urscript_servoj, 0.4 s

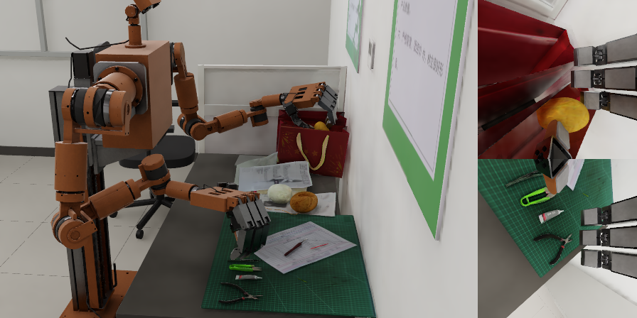R joints 88 -76 -123 -116 -77 67 63, 383 -377 105, 0 -1 -100, -14 99 -1, 54, tips -134 -49 135, -154 -111 132, -132 -141 130, -108 -166 117. L joints -95 -76 -126 87 -109 -60 -67, 616 489 191, 26 22 -94, 87 38 32, 38, tips -131 60 129, -143 114 123, -106 130 125, -83 155 114. Camera 517 -1776 866, -10 93 -34, 99 10 0
servoj([1.5365, -1.3225, -2.1418, -2.0278, -1.3523, 1.1723, 1.1070]) # right
rq_move(134) # right
set_thumb([-0.134, -0.049, 0.135]) # right
set_index([-0.154, -0.111, 0.132]) # right
set_middle([-0.132, -0.141, 0.130]) # right
set_ring([-0.108, -0.166, 0.117]) # right
servoj([-1.6656, -1.3317, -2.1940, 1.5221, -1.9051, -1.0459, -1.1631]) # left
rq_move(175) # left
set_thumb([-0.131, 0.060, 0.129]) # left
set_index([-0.143, 0.114, 0.123]) # left
set_middle([-0.106, 0.130, 0.125]) # left
set_ring([-0.083, 0.155, 0.114]) # left

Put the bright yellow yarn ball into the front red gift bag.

rq_move(136) # right
set_index([-0.153, -0.111, 0.132]) # right
set_middle([-0.132, -0.140, 0.130]) # right
set_ring([-0.107, -0.165, 0.117]) # right
servoj([-1.6622, -1.3304, -2.1926, 1.5100, -1.9126, -1.0558, -1.1451]) # left
rq_move(176) # left
set_thumb([-0.131, 0.060, 0.130]) # left
